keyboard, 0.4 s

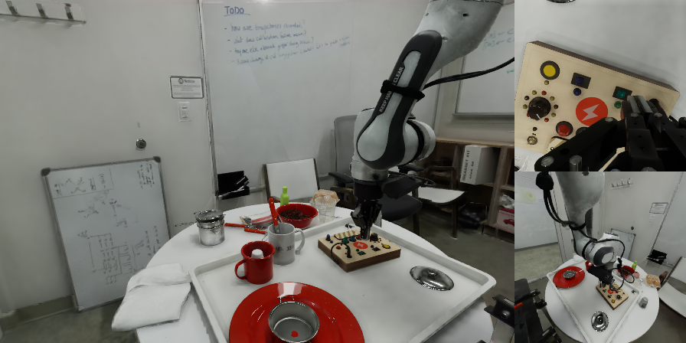R 287 353 627, -1 100 -3, -79 -2 -62, 0. Camera 450, -1 25 97, 100 4 0

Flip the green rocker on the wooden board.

> f13 s1 x1
